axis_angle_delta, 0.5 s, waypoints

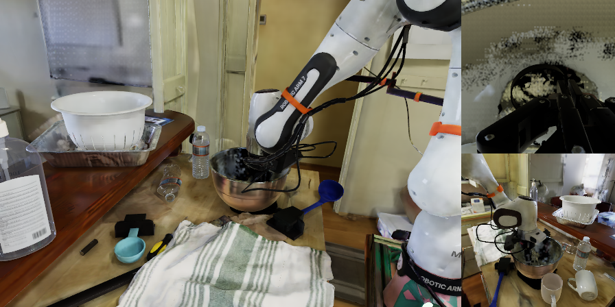R 442 -159 36, 0 0 -100, 28 96 0, 3. Camera 218 630 539, 34 -85 -39, -92 -39 5

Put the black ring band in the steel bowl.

position: 0.1 -0.1 -0.2; rotation: 0.29 0.51 -0.81 0.3; gripper: 0.2
